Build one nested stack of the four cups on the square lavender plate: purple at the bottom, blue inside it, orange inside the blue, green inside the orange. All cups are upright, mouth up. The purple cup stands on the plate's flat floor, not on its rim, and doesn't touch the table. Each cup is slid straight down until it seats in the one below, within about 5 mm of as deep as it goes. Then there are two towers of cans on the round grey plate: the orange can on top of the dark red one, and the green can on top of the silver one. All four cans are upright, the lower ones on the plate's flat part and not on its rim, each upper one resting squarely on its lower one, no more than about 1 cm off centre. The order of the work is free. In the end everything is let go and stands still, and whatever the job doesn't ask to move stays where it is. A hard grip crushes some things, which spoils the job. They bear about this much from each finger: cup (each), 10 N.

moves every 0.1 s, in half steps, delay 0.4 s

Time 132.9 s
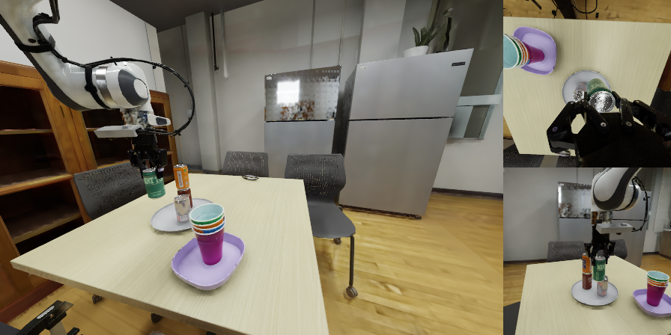C515 R415543390503600501402502521059e427417288

R533504538498496507490
R518524534498496507490
R507536530498496507490
R503540530498496507490
R503536530498496507490
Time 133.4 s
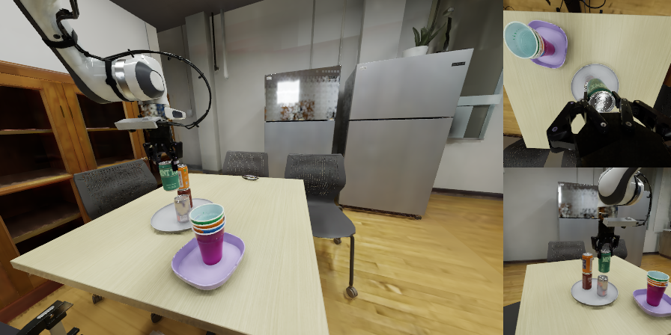C515 R427538394503600501402503521059e430417288

R505530534500496507490
R505526534502496506490
R505526534502498506490
R503526535504498505490
R500522534504496505490
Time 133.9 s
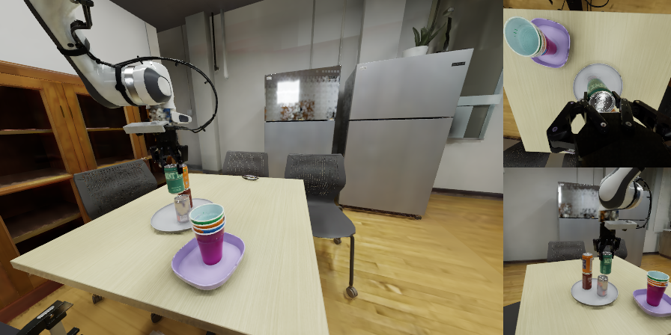C515 R430542395502600499402503521059e431419291

R498518534504496505490
R497514532504496505490
R497512532504496505490
R497512530504496505490
R497512530504496505490
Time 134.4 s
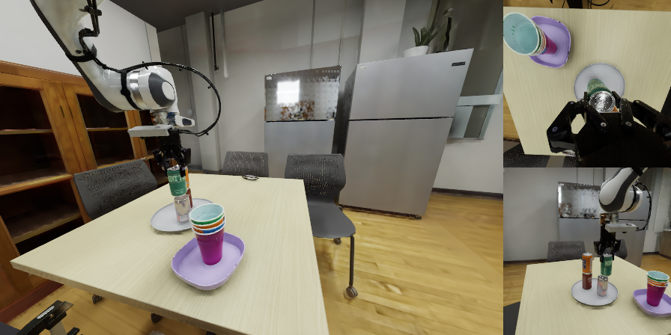C515 R432544395502600498402502521059e432420292

R496512525504498505490
R496510518
R496506511
R498500504
R497496500
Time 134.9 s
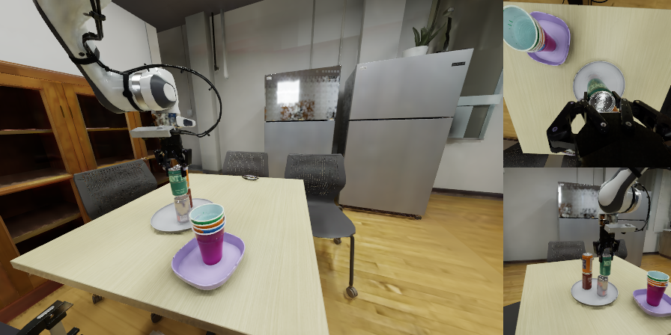C515 R432545397502600499402502520059e433421294

R499494496
R499496496
R501496494
R501496494
R501496494
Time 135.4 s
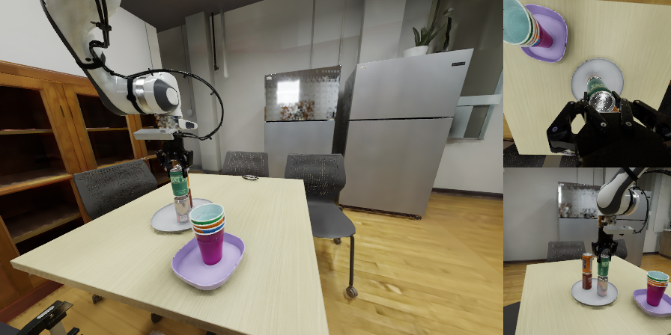C515 R432547400500600500402500520059e433423296

R501496494
R501496494
R501496494
R501496494
R500498493
R500498493
R500500493
R499500496
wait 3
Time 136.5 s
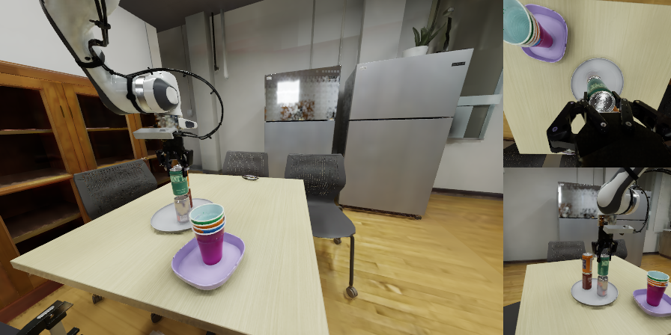C515 R432546400500600500402500520059e433423295

hold
R499506498
R499512498
R499518498
R500522500
R500524503
R500522507
R500518510
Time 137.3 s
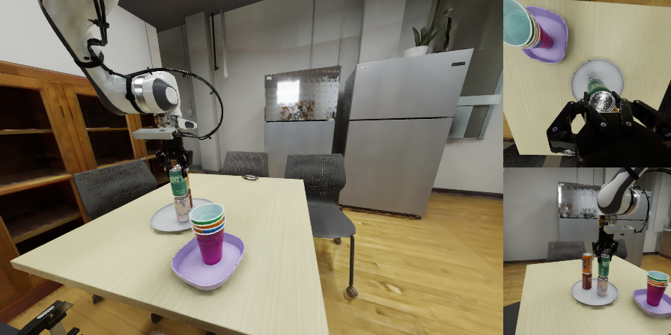C515 R432547399500600500402500520059e433422295

R499516513
R498514514
R498514514
R498514514
R499512513
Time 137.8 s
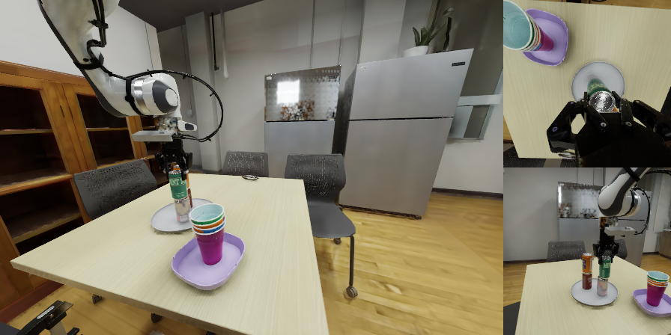C515 R432548397500600498402500520059e433422295

R500510510
R500506507
R499506506
R499506506
R499506506
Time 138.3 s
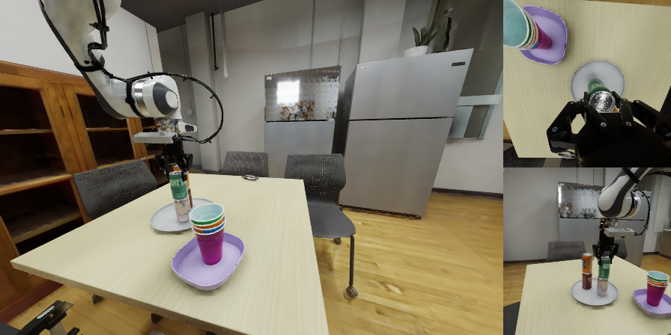C515 R432549398499600500402500520059e433423296

R499506506
R500506503
R498506501
R499506498
R499504498499500498529
R499504498497500500529
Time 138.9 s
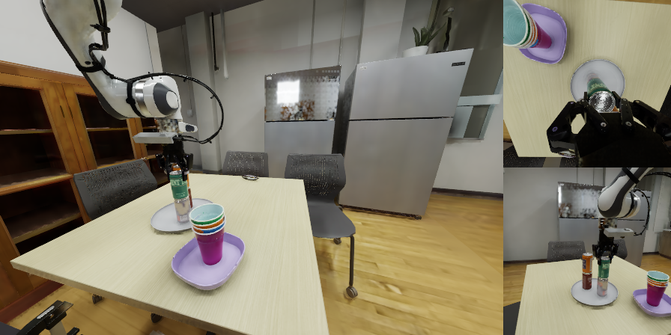C515 R432549399499600500402499520059e433423296

R500502497497500500529
R502494499499500498520
R504466499500500500511
R504440499
R504406495
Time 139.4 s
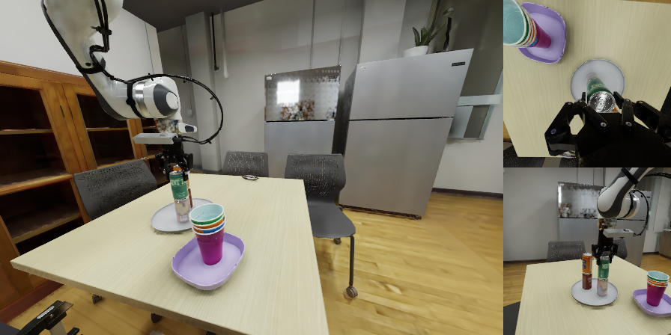C515 R431550399500600500402500520071e433424297

R502380486
R499360458
R494352435
R492356404
R488366379495498504500
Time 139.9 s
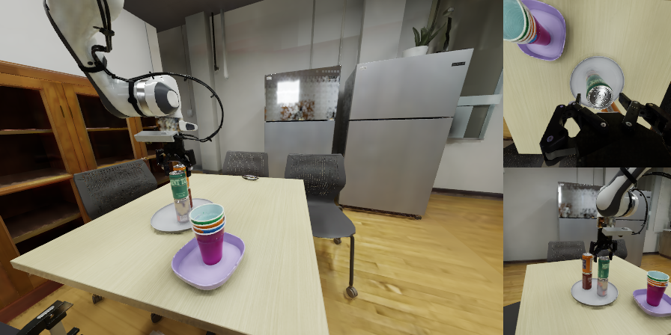C515 R432547402500600501402500520087e433423296

R492404392495496504500
R495440412495496504500
R497470435495496504500
R496488451495496504500
R498492460495496504500
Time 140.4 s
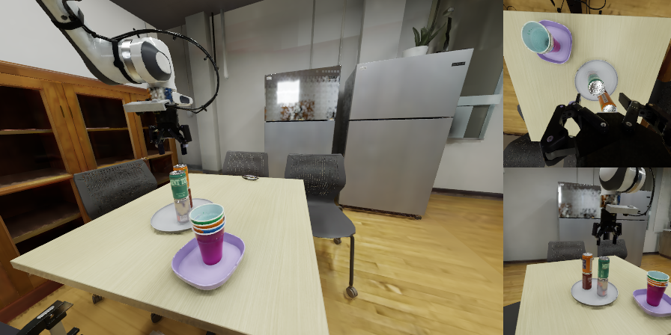C515 R432524396501600501402501521087e430415284

R497490465496496505500
R499486471
R499484478
R499488486
R498494494
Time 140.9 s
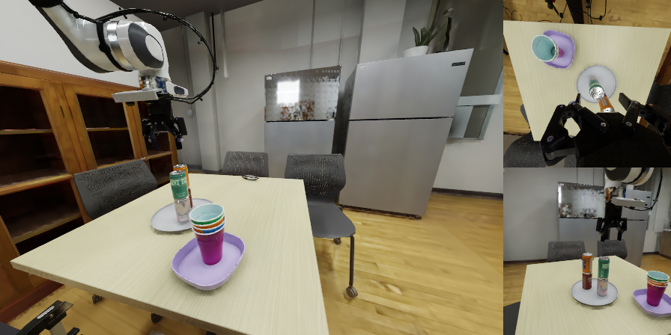C515 R431521390501600501402501521087e429412278

hold
R498504504
R499506506
R500504507
R500504507
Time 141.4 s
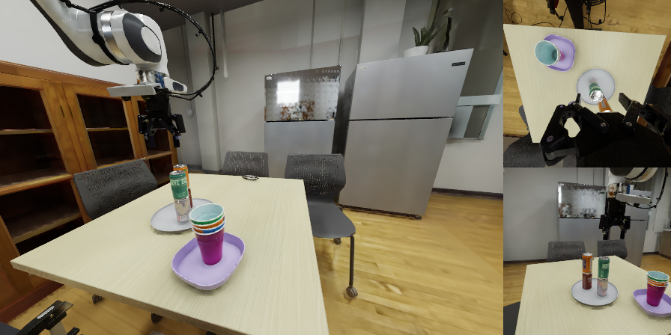C515 R431518386500600500402500519087e428410274

R500504507
R500504507
R500504507
R500502507
R500500507
R502498509
R500498507
R501498504
hold
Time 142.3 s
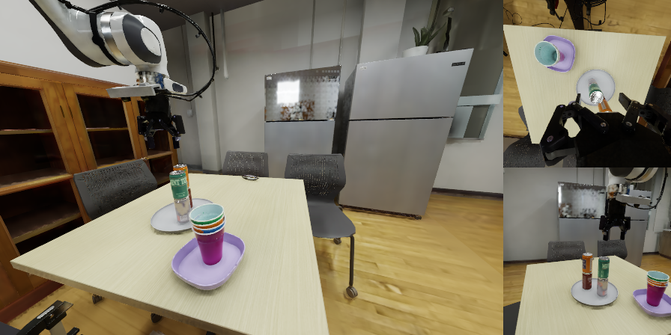C515 R431519385499600499402500519087e428410274

hold
hold
hold
hold
hold
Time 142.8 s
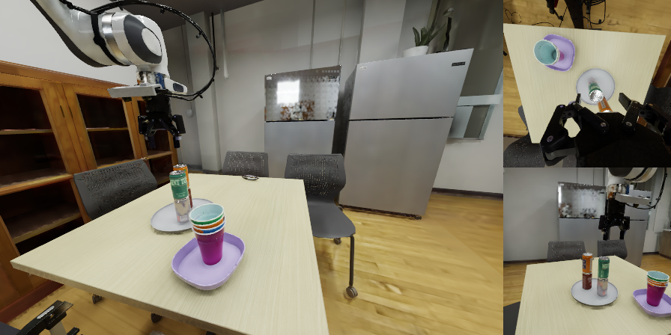C515 R431519386499600500402499519087e428410274

hold
hold
hold
hold
hold
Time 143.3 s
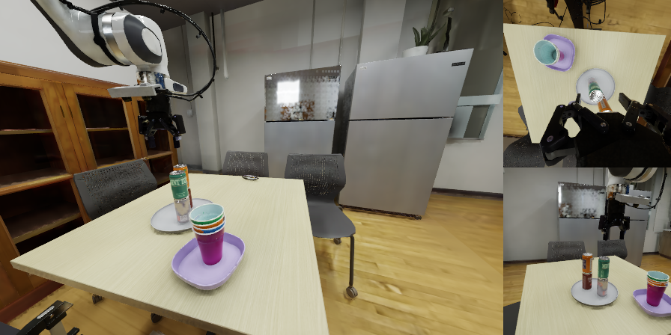C515 R431519386499600500402499519087e428410274

hold
hold
hold
hold
hold
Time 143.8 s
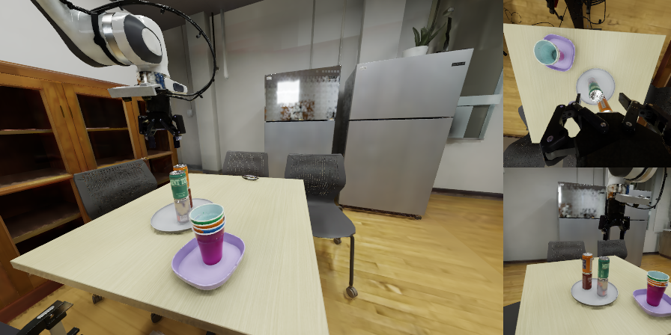C515 R431519386499600500402499519087e428410274

done
